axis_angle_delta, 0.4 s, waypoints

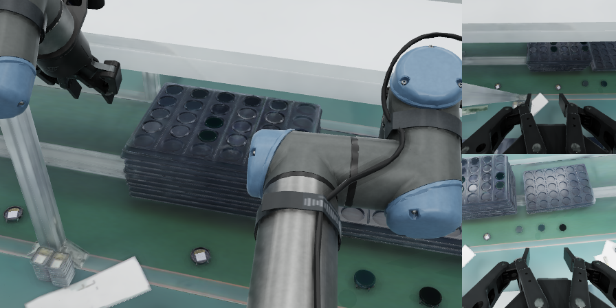R 363 -335 370, 36 -3 -93, -8 -100 0, 62. L 372 142 471, 46 -1 -89, 0 -100 1, 51. Camera -288 -245 1000, 72 18 -67, 24 -97 0

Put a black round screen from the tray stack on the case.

right position: -0.3 -1.3 1.2; rotation: 0.02 -0.91 -0.41 1.1; gripper: 6.2
left gripper: 5.1
